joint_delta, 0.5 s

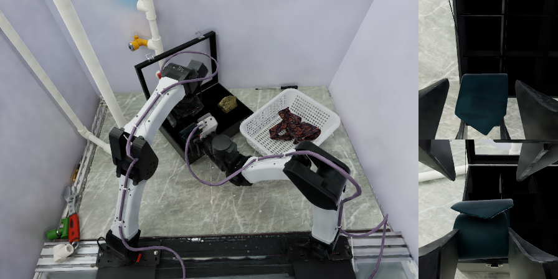R joints 52 110 56 48 16 1, 364 90 152, 81 58 -10, 59 -81 1, 52. L joints -28 127 134 -84 -27 -61, 423 131 186, 39 30 -87, 59 -81 -1, 80. Camera -141 32 851, 57 0 -82, -2 -100 -2

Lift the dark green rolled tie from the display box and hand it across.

R500500500495500500481 L496497474497540485501
